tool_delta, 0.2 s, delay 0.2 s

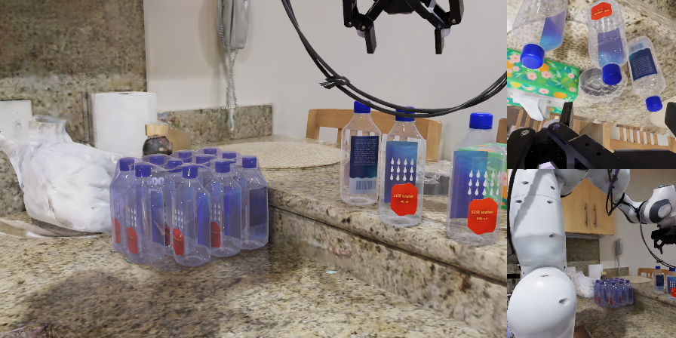R 209 -10 748, 27 82 50, -88 0 47, 87. Camera 370, 0 21 98, 100 0 0

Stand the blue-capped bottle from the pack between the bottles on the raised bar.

done
